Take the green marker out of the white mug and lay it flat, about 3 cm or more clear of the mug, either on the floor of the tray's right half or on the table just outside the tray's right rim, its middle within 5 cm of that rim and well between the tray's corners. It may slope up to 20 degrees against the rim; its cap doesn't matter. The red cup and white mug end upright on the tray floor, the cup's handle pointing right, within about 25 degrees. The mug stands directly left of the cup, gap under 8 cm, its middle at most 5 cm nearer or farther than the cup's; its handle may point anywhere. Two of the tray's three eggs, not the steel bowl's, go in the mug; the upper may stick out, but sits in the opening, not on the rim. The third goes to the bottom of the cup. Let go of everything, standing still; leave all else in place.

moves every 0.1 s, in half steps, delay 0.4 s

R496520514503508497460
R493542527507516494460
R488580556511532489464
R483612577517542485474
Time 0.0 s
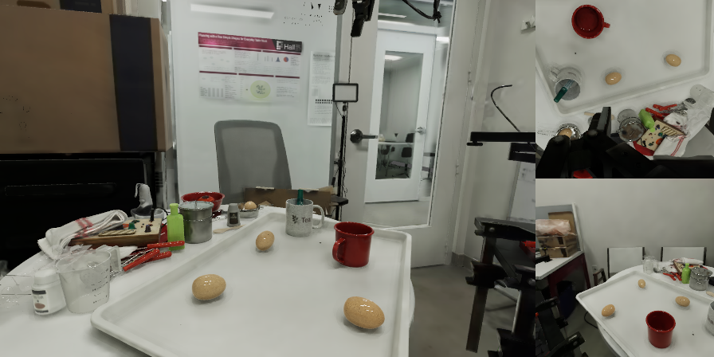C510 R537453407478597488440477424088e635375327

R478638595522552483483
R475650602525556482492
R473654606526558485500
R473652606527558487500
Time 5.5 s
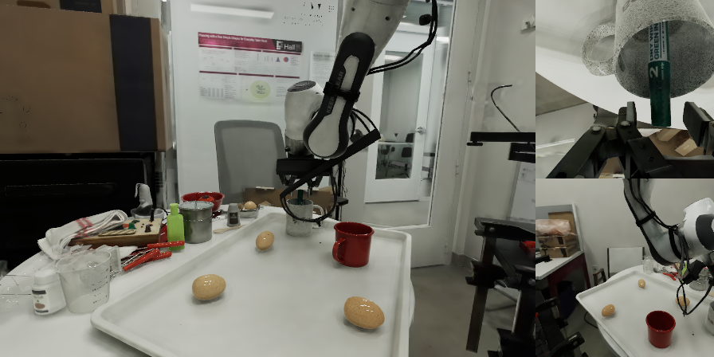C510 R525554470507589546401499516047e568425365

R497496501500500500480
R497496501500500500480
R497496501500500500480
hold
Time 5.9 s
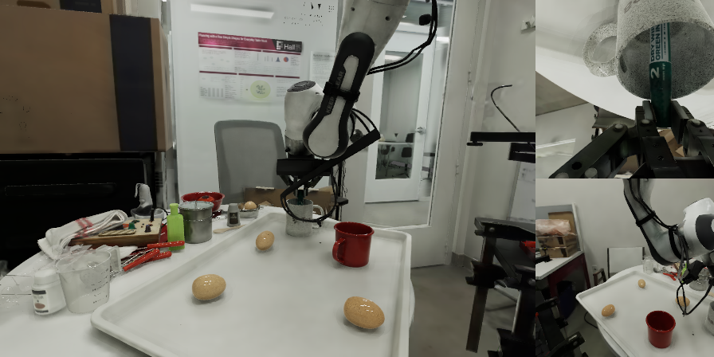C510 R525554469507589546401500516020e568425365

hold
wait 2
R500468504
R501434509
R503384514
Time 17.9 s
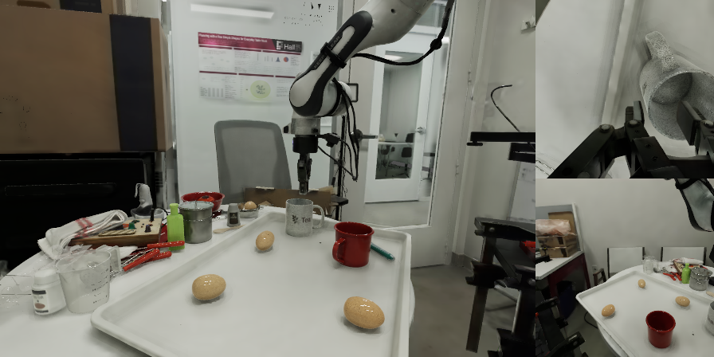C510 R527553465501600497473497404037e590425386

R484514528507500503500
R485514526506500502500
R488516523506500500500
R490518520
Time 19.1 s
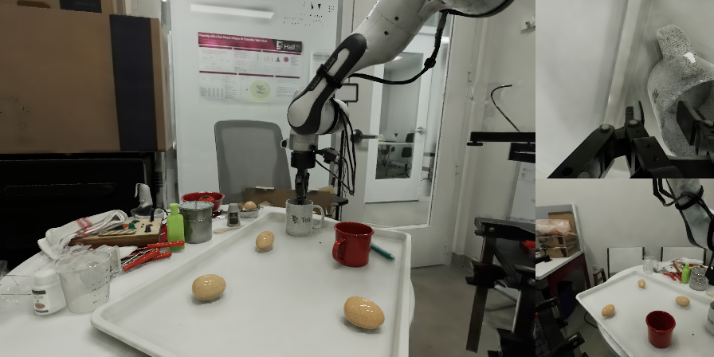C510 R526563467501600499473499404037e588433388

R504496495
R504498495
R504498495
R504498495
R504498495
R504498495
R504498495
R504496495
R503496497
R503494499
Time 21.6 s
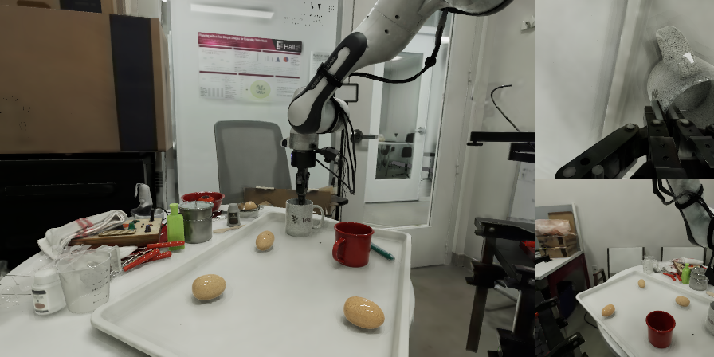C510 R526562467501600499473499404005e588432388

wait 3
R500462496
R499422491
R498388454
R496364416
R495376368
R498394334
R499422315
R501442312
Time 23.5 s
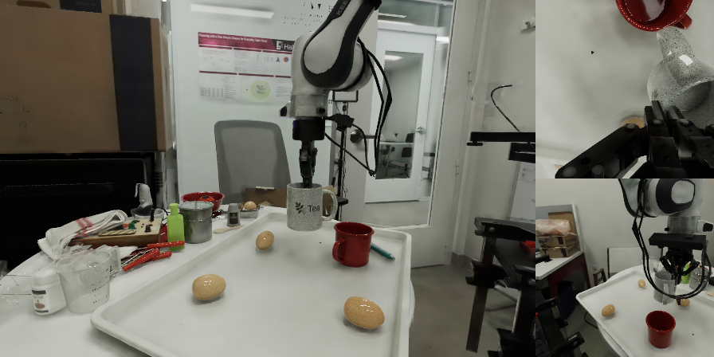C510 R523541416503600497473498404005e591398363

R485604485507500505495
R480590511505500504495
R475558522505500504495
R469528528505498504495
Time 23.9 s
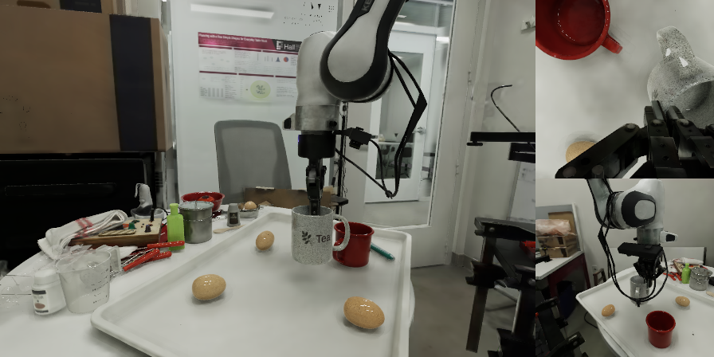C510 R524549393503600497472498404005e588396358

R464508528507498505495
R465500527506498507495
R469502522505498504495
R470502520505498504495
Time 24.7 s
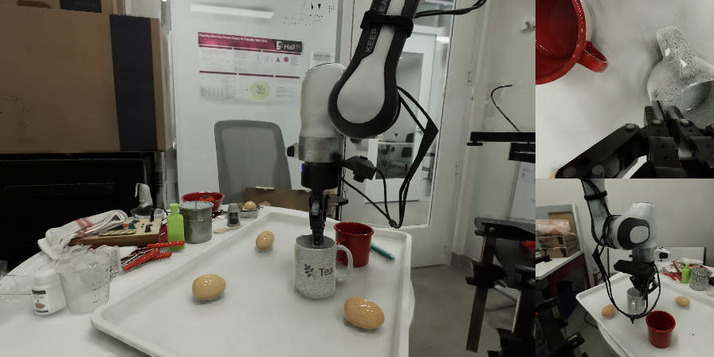C510 R525562391502600498472498404005e581403360

hold
hold
hold
R503500499500500500532
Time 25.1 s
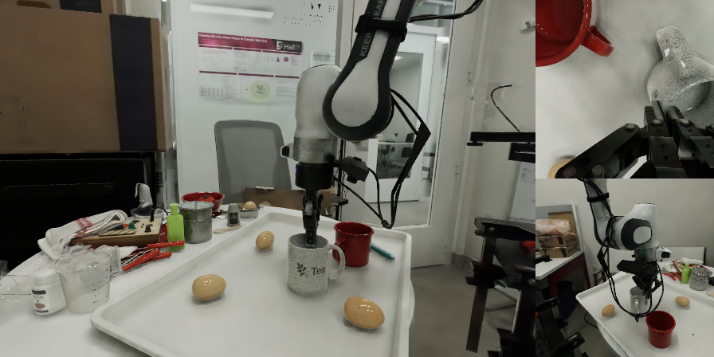C510 R522562393501600499472499404005e580405361

R503500499500500500532
R503500499500500500530
R503500497500500500521
R503500497500500500512
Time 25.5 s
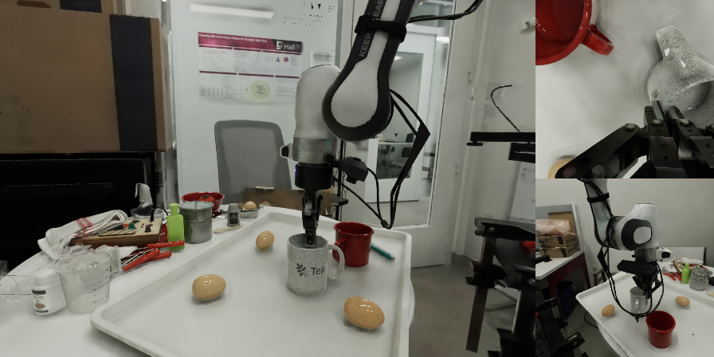C510 R522563393501600499472499404006e580405361

R503500497
R505500498
R505500498
R503500497
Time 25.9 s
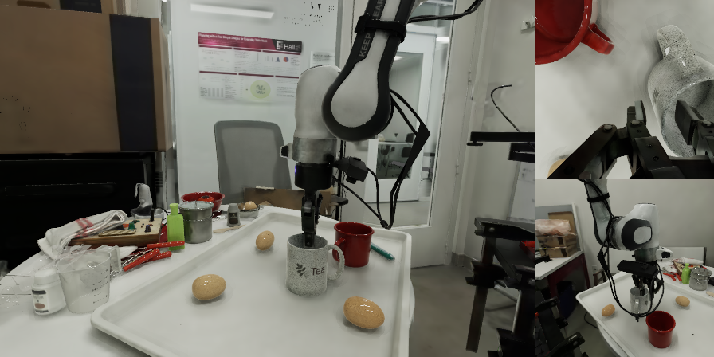C510 R522562393500600499472499404036e580405361

hold
hold
hold
hold
R502462501
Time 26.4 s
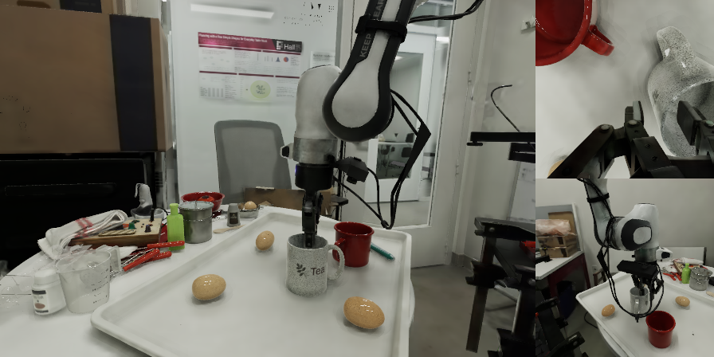C510 R522563393500600499472499404038e580405361

R502426501
R530400506502484501500
R562384508504466500500
R621396516510434498500
R668414523516408498500
R683446525519402497500
R675472521518404499500
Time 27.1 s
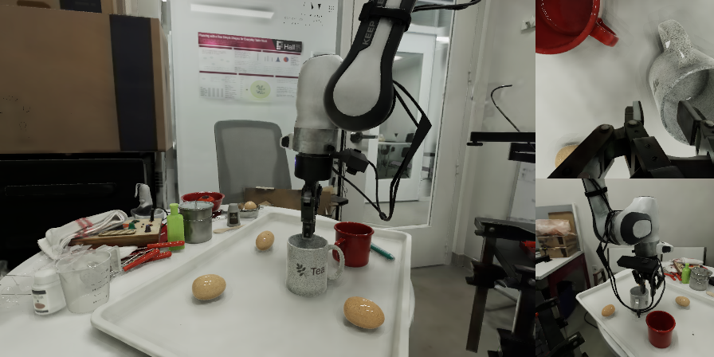C510 R522556394498600501475501403038e584400359

R624504511512430498500
R574528505507454499500
R529526503504472500500
R505518504503482499500
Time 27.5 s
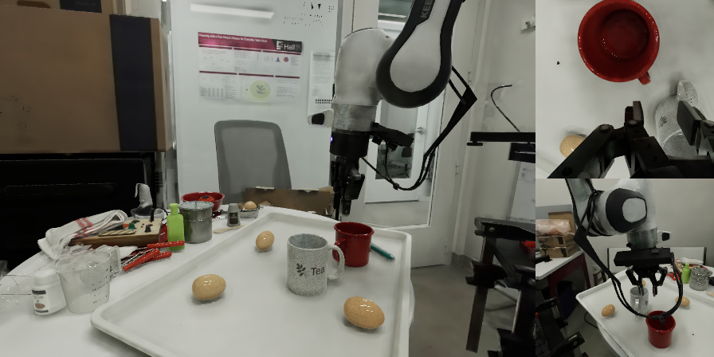C510 R542546399497600509515509402038e596390356

R493512506503488499500
R494506510502492501500
R495504513502494501500
R498504514
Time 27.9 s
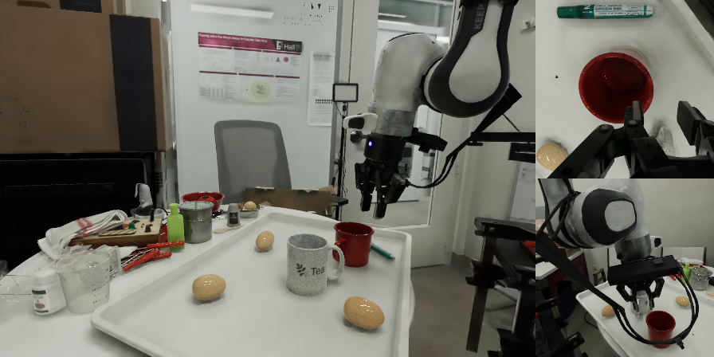C510 R556548399495599512536513408038e600389357

R498504514
R497504512
R496504509
R498502506
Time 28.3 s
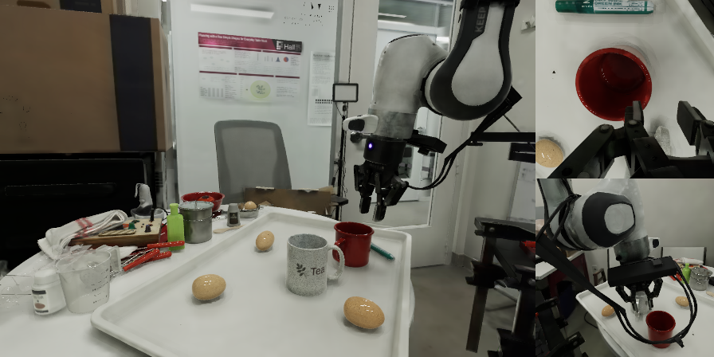C510 R555549398495599512539513409038e599389357

hold
hold
hold
hold
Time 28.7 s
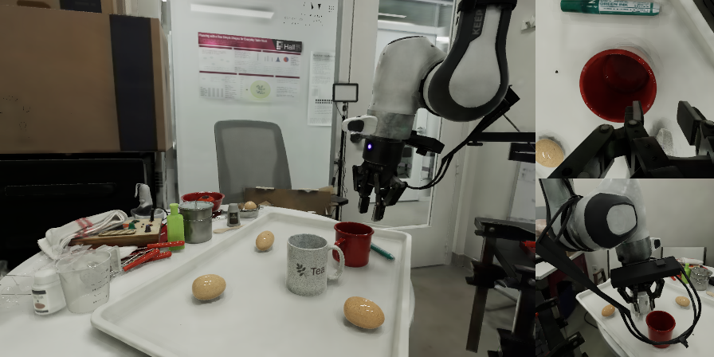C510 R555549400495599513540514410038e598390357

hold
hold
hold
hold
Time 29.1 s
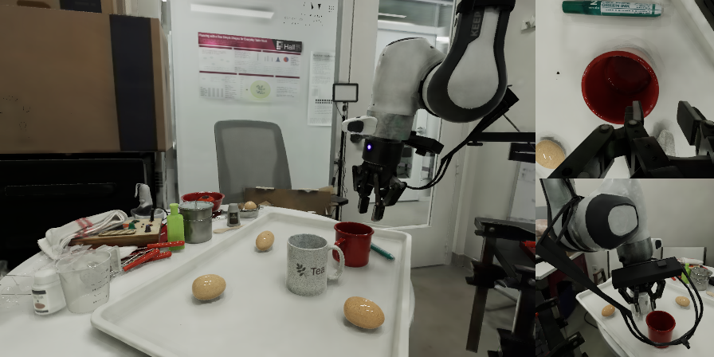C510 R555549400495599513540514410038e598390358

hold
hold
hold
R498522504
R496544509
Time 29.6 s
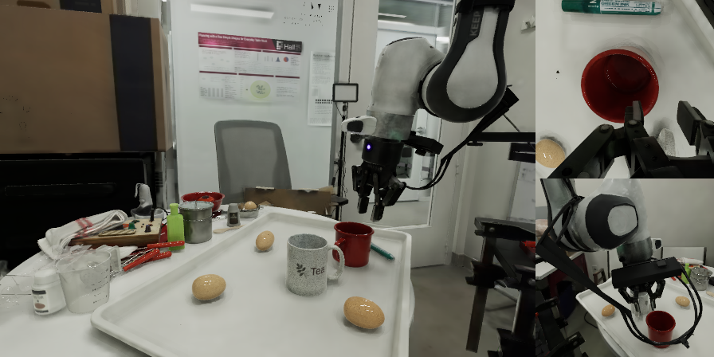C510 R555549400494599513540514409038e598390358

R495568511
R494584515
R495586511
R497582507
R495558507
R494536508
R494516508
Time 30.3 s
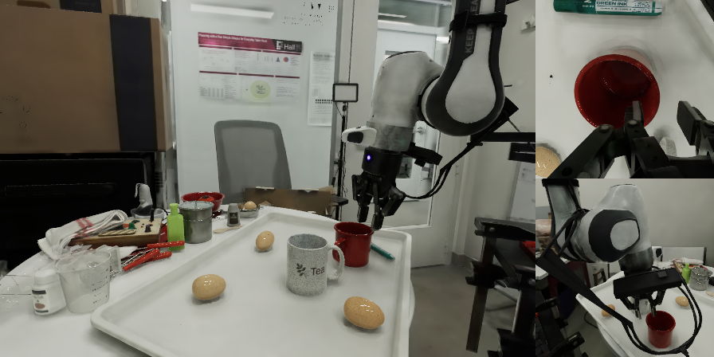C510 R555556401494599512540513409038e593395361

R494506510
R495502507
R496502505
R497502503
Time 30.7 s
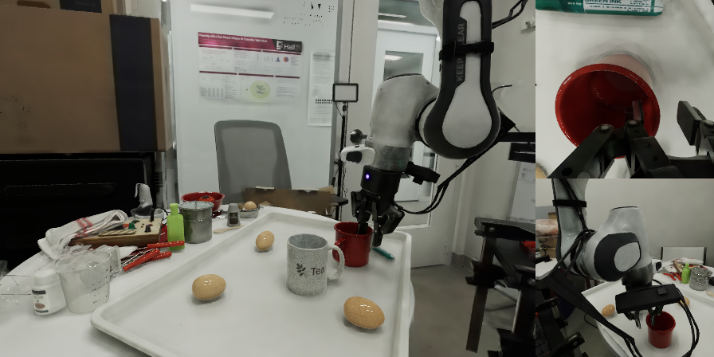C510 R555565401494599511541513410038e586402364

R497504501
hold
hold
hold
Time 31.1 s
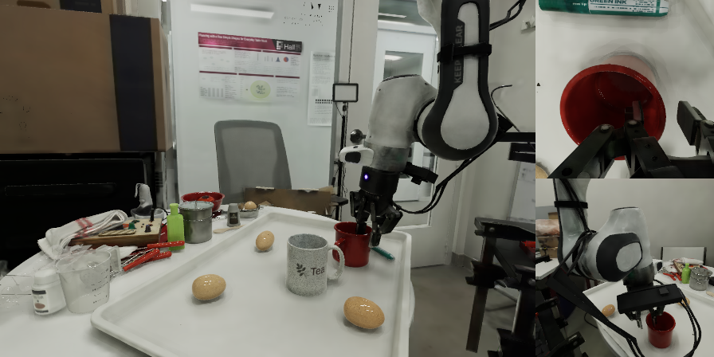C510 R555565402494599512541514410038e585402364

hold
hold
hold
R501498498500498500462
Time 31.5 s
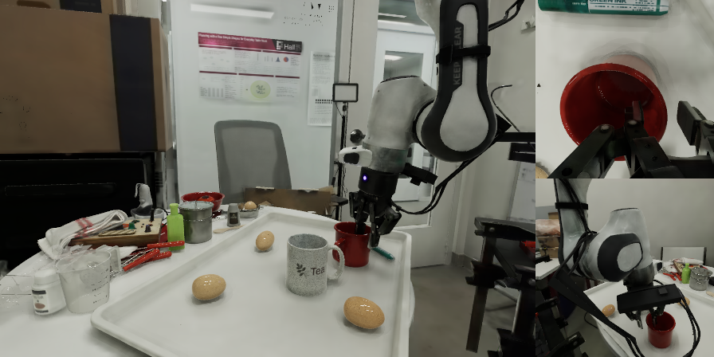C510 R555565402495599513540514409038e584403364

R501498498500498500462
R501498498500498500466
R501498498498498499475
R501498498498498499485
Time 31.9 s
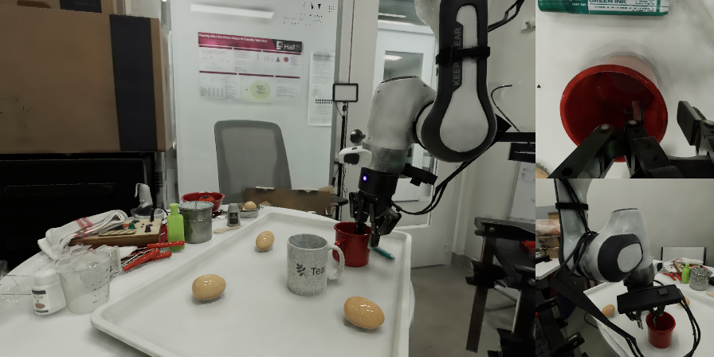C510 R555565402495599513540514409036e584403364

R500498500500500500492
R500498500500500500493
R500498500500500500493
hold
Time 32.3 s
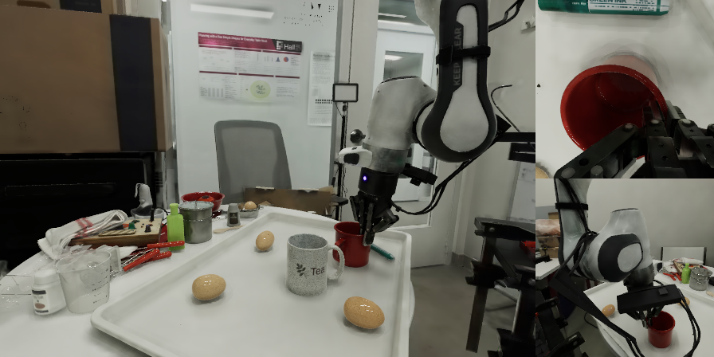C510 R554565402495599513540514409008e584403364

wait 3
R498478499500504500493
R498458499500506500493
R482452497498536499493
R471448492499562497493
R457456489499592497493
R443466487499608497493
R435476490499616497493
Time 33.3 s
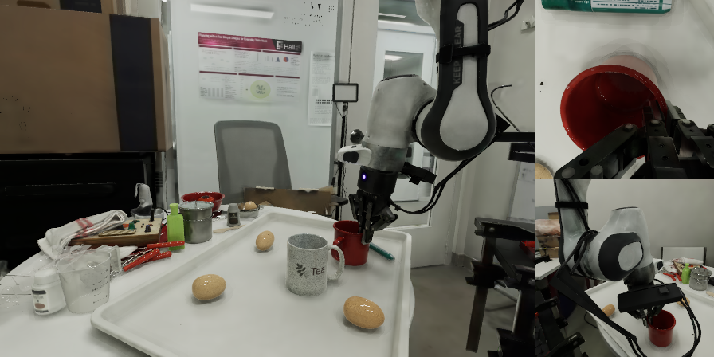C510 R554564402494599513538514409008e585402363

R435486499499620497493
R441492512499622497493
R445496522499624497493
R448504530497624497493
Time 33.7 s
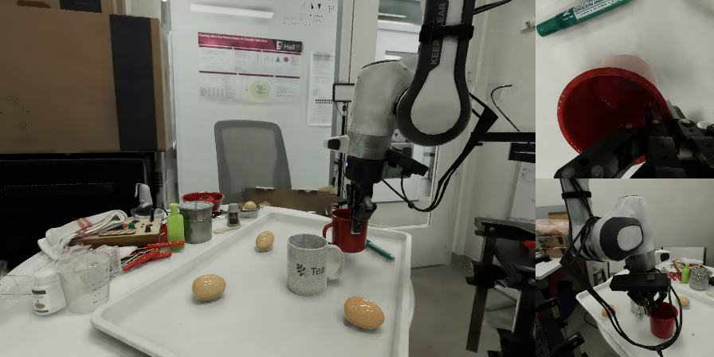C510 R548559402499599514503514401007e585398358

R450512536498624495493
R454518537498624495493
R455520540498624495493
R460524539499624497493
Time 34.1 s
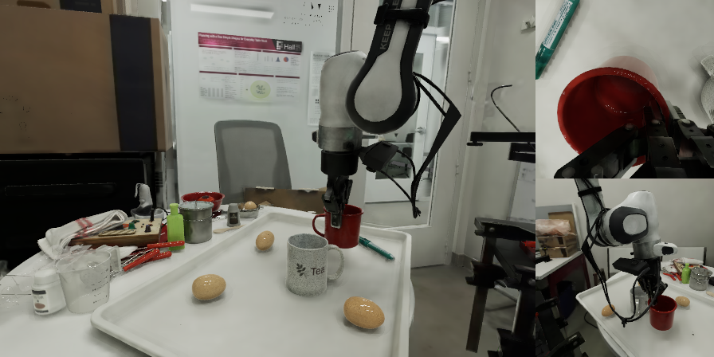C510 R537555403507599511439513422007e579398350

R462524538499624497493
R469528537497622497493
R473528534497622497493
R478536527497608497493
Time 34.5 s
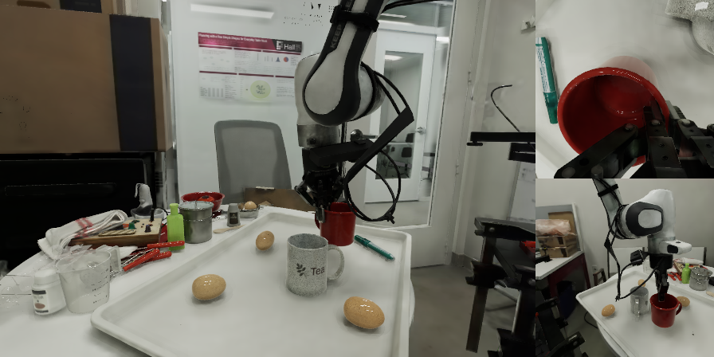C510 R531555410512599503404512474007e574403349

R481544520497592497493
R484554506496560498493
R488562497496534498493
R490550492494516498493
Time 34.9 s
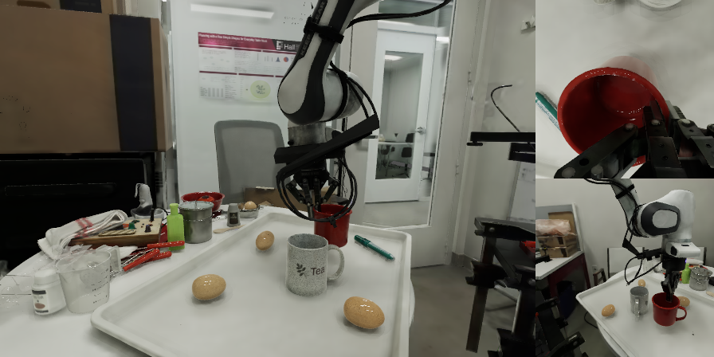C510 R528556416512599497405512528007e570408350

R489534491496510500493
R487520490495506502493
R485512489495504502493
R488508488495504502493
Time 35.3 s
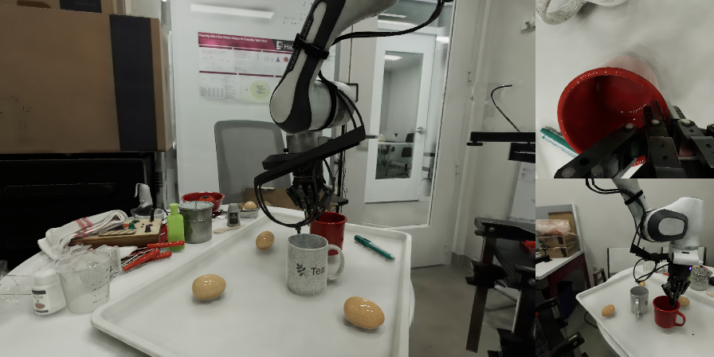C510 R527562420511599493422513561007e566415352

R488510488495504502493
R492510488495502502493
R495508491
R498506495
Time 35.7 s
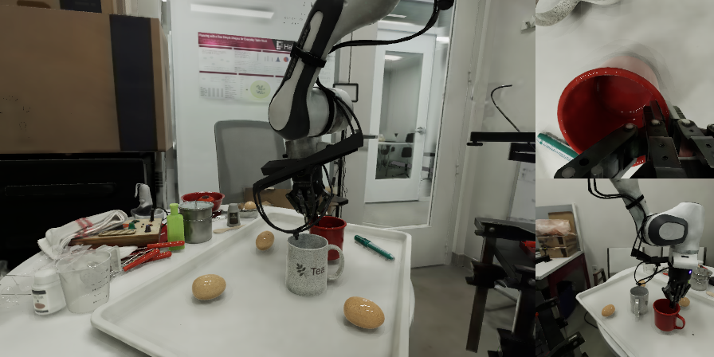C510 R527564420511599493423513562007e565417352

hold
hold
hold
hold
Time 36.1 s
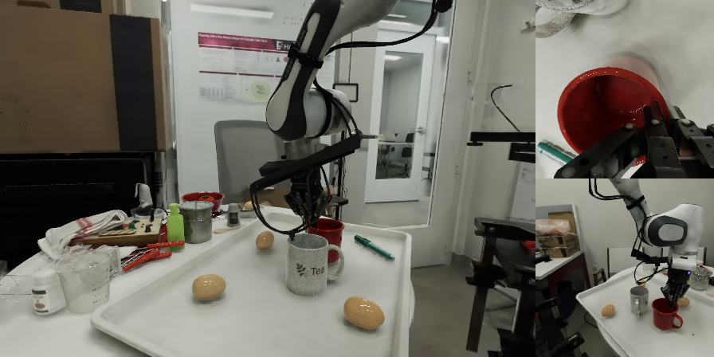C510 R526565419510599491424513564007e564418352

hold
hold
hold
hold
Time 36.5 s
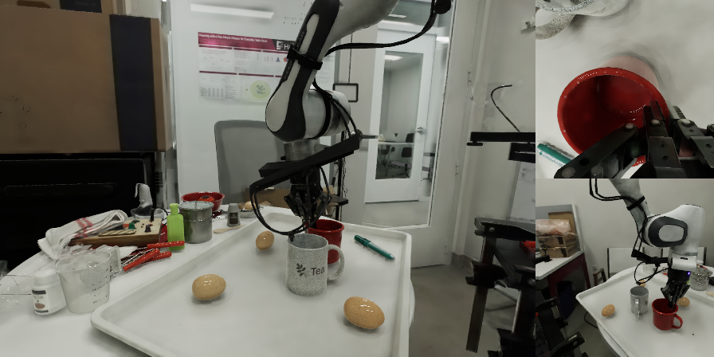C510 R526566419510599491424514564007e564419352

R501498498500500500530
R500498500500502500530
R500498500500502500529
R500498500500502500519
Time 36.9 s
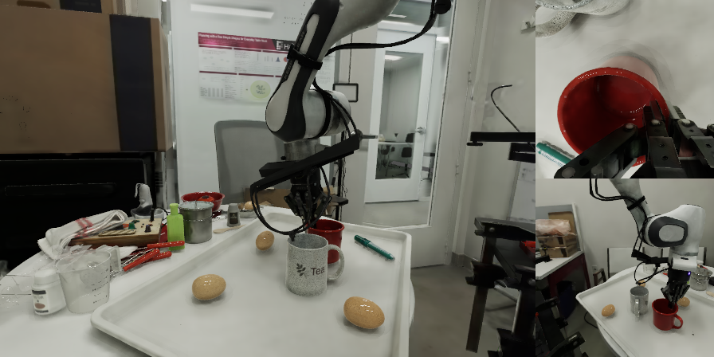C510 R526566419510599491424514563007e564419353

R500498500500500500511
hold
hold
hold
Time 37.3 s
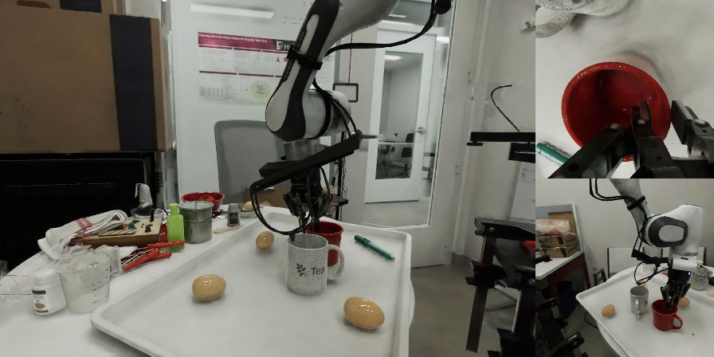C510 R526566419510599491424514563031e564419353

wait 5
R499466502
R497432503
R478414510501492503500
R461408516503482503500
R419436527507462509532
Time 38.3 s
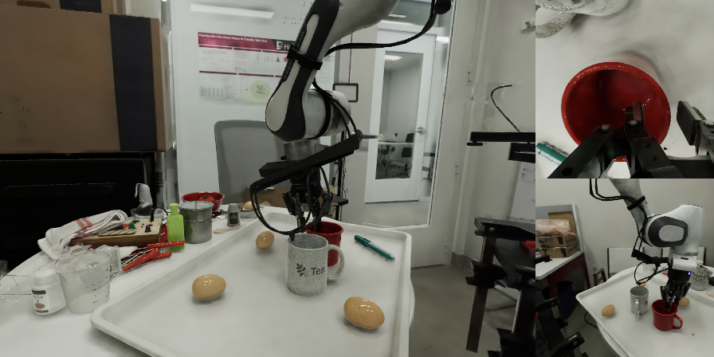C510 R526565419510599491424514563037e564418352

R387468537510444513532
R376510541512436514528
R375544545514436512519
R412576544512454507510
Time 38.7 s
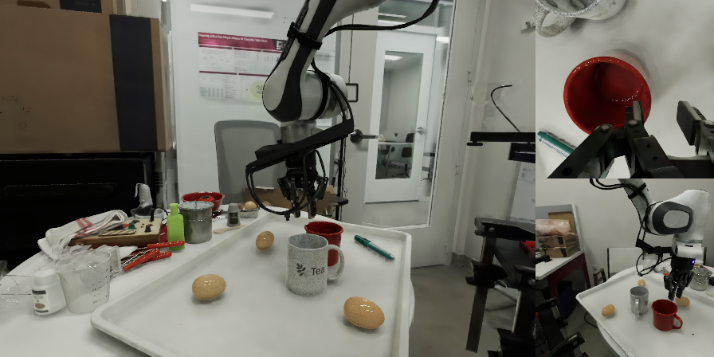C510 R522557420508599490422512562037e567414352

R444594540512470503500
R472580531511482500500
R483558525509488499500
R485534520508492501500
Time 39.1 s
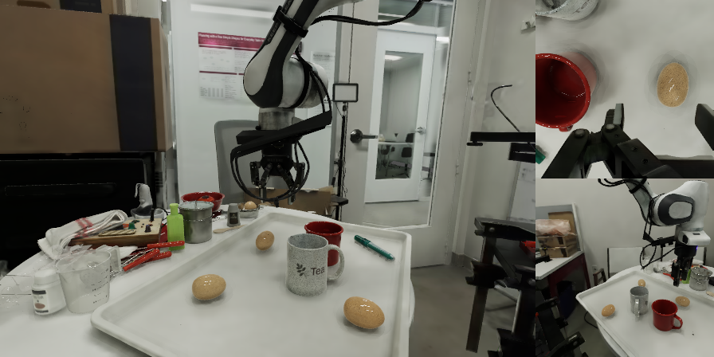C510 R505550423501600494408503538067e566415353

R487518516508494501500
R488514514508496501500
R491514511506496500500
R494516508506496500500
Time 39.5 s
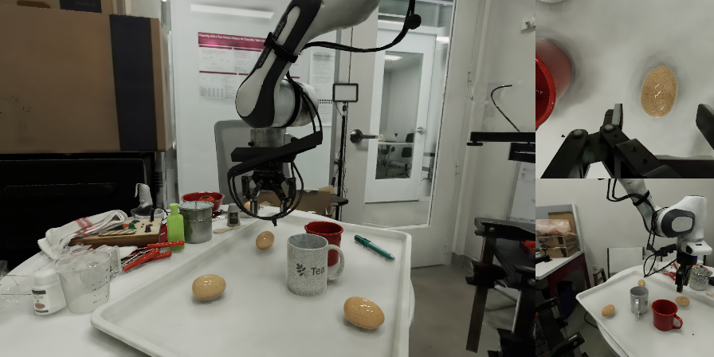C510 R499559426500600496404501528069e563424356

R498516506
R500510504
R501504503
hold
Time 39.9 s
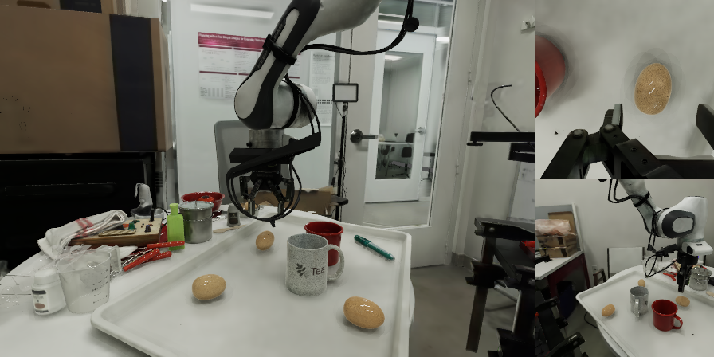C510 R498560428499600498404500526069e562425356

R500496500
R500496500
hold
hold
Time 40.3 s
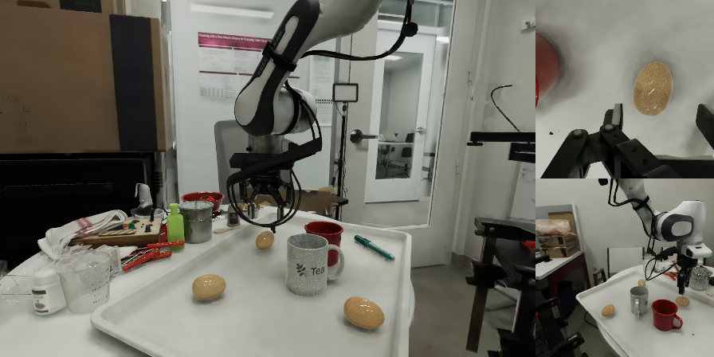C510 R498562428499600500403499525069e562427356

R501498498
R502498496
R502498496
R501498498
R502498496
R502498496
R502498496
R501498498
R501498498
R502498496
R498522499498518499500
R494548500498536499500
R497572497498534499500
R498590495498524499500
R494574498500514500500
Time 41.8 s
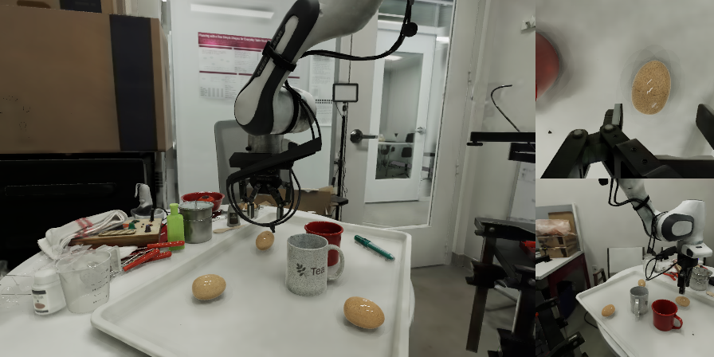C510 R498562429499600500403499526069e562427357

R490552504501510503500
R485528509502508505500
R483514510502506505500
R483508510502506505500
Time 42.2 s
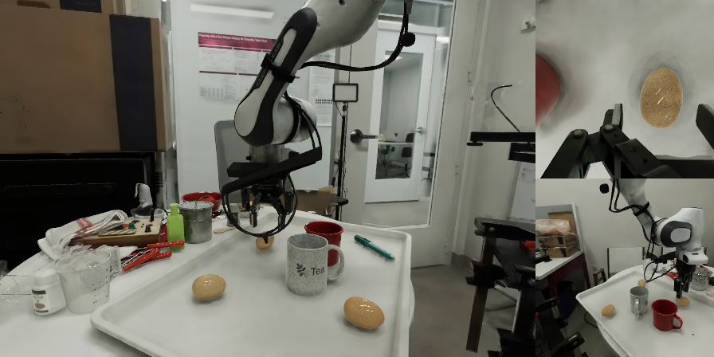C510 R499569427501600499407502537069e560431357

R485508509502506505500
R490510509503506503500
R495512507
R498510504
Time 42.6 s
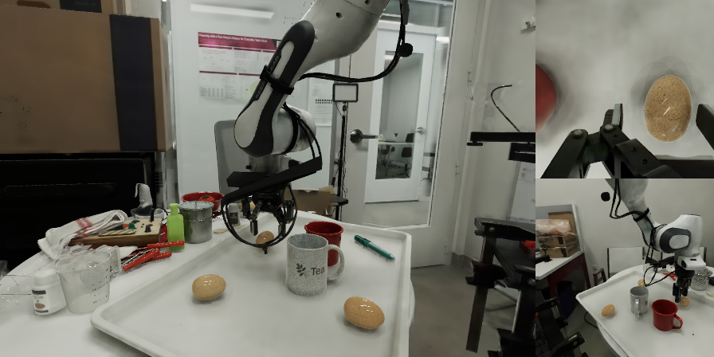C510 R499573427501600499408502538069e559434357

R499504502
hold
R500496500
R500496500
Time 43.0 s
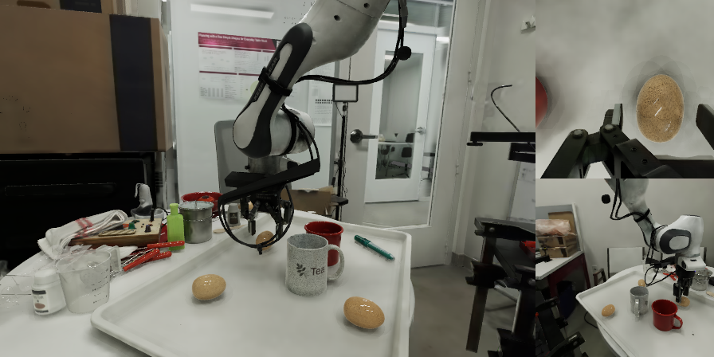C510 R498574428500600500409500541069e559435357

R503496499
R503496499
R503498499
R503498497
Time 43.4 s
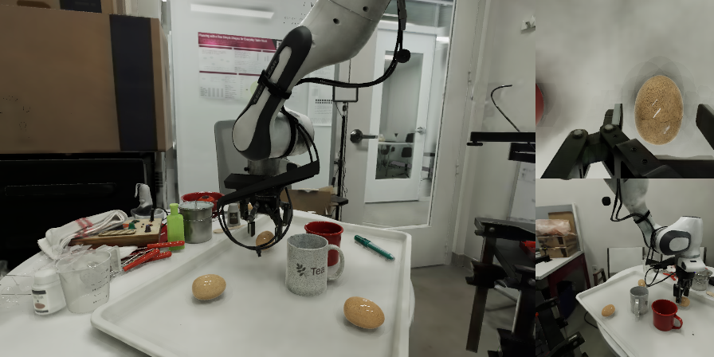C510 R498574428499600500409499541069e559436357

R503498497
R502498496
R502498496
R502498496
R503498497
R503498497
R503498497
R503498497
R503498497498500499460
R503498497498500499460
R503498497498500499460
R503498497498500499460
R503498499498500499460
